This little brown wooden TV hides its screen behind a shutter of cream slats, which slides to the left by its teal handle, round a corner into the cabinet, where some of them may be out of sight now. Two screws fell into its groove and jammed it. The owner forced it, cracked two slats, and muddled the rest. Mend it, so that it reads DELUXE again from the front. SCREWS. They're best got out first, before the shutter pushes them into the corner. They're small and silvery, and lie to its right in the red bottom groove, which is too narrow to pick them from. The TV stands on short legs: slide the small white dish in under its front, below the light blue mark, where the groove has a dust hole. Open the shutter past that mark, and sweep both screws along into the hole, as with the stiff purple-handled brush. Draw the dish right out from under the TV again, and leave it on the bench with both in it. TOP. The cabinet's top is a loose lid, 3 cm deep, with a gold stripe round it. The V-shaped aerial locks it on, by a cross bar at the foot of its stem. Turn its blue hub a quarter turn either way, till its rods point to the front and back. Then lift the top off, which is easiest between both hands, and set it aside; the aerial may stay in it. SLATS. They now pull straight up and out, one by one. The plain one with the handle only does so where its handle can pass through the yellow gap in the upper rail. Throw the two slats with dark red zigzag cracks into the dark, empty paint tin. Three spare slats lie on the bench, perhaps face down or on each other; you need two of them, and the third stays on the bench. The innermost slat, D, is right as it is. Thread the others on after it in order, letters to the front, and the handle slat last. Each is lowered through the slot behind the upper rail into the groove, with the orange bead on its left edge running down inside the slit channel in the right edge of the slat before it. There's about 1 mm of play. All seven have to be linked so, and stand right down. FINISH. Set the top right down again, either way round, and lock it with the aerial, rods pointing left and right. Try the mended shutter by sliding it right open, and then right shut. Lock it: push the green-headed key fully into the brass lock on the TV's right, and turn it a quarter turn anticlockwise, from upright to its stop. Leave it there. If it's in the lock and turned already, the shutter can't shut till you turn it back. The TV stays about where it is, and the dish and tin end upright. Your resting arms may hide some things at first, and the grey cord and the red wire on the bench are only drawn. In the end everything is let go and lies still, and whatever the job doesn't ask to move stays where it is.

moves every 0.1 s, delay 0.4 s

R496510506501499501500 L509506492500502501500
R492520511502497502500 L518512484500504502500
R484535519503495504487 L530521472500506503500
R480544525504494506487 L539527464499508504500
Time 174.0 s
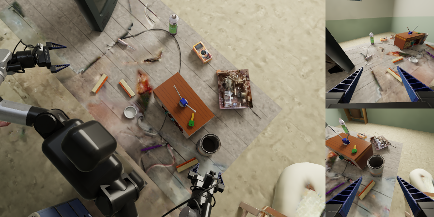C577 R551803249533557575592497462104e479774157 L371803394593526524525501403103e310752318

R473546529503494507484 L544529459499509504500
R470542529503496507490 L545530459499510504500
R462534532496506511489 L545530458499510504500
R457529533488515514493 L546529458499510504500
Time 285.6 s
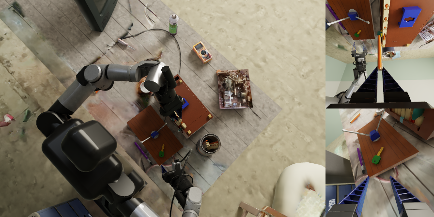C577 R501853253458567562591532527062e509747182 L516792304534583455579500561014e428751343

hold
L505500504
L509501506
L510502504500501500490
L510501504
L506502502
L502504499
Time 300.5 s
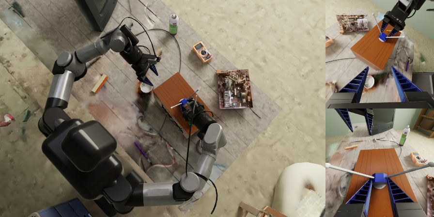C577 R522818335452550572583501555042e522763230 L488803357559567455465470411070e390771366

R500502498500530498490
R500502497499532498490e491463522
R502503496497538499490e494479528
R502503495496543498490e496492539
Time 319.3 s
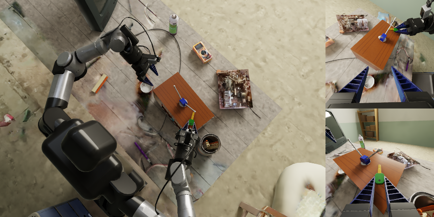C577 R533815307523532592597502475027e513753186 L488803357559567455465470411070e390771366

R483504471517511521490
R481508471516510522490
R480511472517510522490
R478516472517510522490e493534487
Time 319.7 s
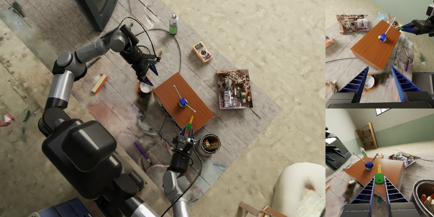C577 R529811299529519594590529467027e510751182 L488803357559567455465470411070e390771366

R477520472516510523490e489539485
R480523474516511524490
R481526478516510524490
R486531488515507524490
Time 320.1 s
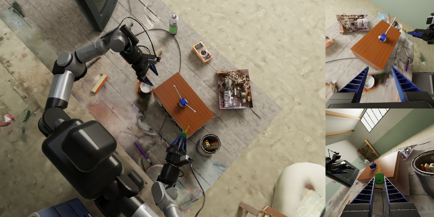C577 R521813288539505592570564467027e508758179 L488803357559567455465470411070e390771366

R492535497514505524490
R498534505513503522490
R501533510512502520490
R502524510509501514490
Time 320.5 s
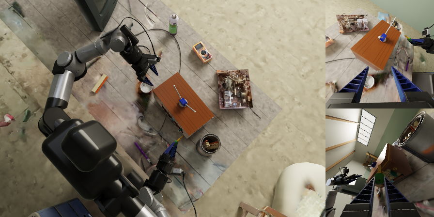C577 R512822279551499586538590479027e503775174 L488803357559567455465470411070e390771366

R502517508505501509490
R502507504502501504490e494509500
R501502501e495504498
hold
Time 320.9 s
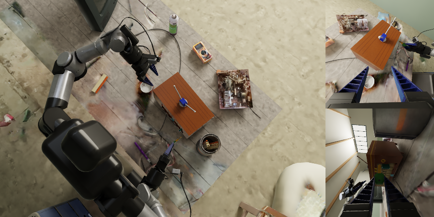C577 R511836281555500584505600496027e499790176 L488803357559567455465470411070e390771366

hold
hold
R502499501501500499490
R504498503502500498490
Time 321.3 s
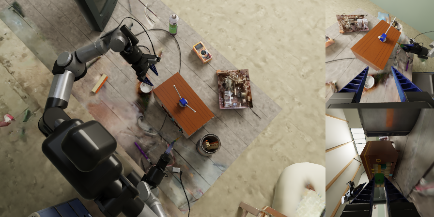C577 R512839283555501583499600499027e497794177 L488803357559567455465470411070e390771366

R507498505
R509498507
R509499506
R508499506
R506500504
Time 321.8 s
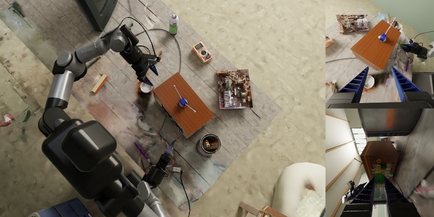C577 R512839283555499583500600501027e497795177 L488803357559567455465470411070e390771366

R505499504
R505500503
R505499503
R503500502
